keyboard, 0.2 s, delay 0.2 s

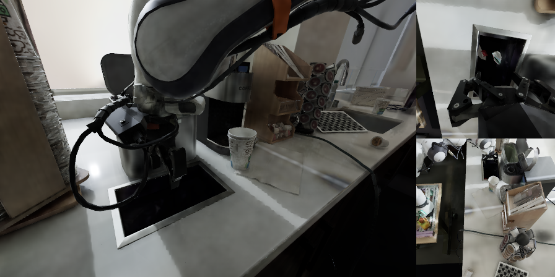R -92 260 328, 0 100 0, -65 0 76, 88. Camera 320, 2 42 91, 100 -5 0

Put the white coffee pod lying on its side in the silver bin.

> x1
